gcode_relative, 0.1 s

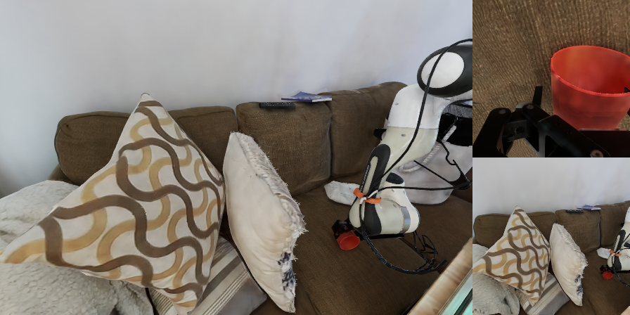R 375 -35 51, 11 -5 -99, 41 91 0, 82. Camera 138 671 791, 69 -45 -56, -51 -86 6

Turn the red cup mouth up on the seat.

G91 G1 X0.6 Y0.2 Z0.2 A0.0 B0.0 C0.0 S82.6
